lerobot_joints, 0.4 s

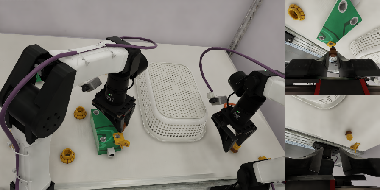R joints 5 69 48 -70 -4 -16, 136 -289 93, -3 7 -100, 37 -93 -7, 61. L joints -44 99 81 -74 -1 -93, 200 68 116, -1 2 -100, 76 -65 -2, 26. Camera -249 190 731, 66 -24 -71, -15 -97 19
{"right_j1.pos": 4.7, "right_j2.pos": 68.9, "right_j3.pos": 48.1, "right_j4.pos": -70.1, "right_j5.pos": -4.5, "right_j6.pos": -16.5, "right_grip.pos": 67, "left_j1.pos": -43.8, "left_j2.pos": 99.1, "left_j3.pos": 81.5, "left_j4.pos": -73.9, "left_j5.pos": -0.9, "left_j6.pos": -92.9, "left_grip.pos": 29}

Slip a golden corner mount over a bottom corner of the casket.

{"right_j1.pos": -27.4, "right_j2.pos": 86.4, "right_j3.pos": 57.2, "right_j4.pos": -75.2, "right_j5.pos": 10.4, "right_j6.pos": -35.6, "right_grip.pos": 75, "left_j1.pos": -44.8, "left_j2.pos": 97.7, "left_j3.pos": 79.9, "left_j4.pos": -73.7, "left_j5.pos": -0.9, "left_j6.pos": -92.3, "left_grip.pos": 0}
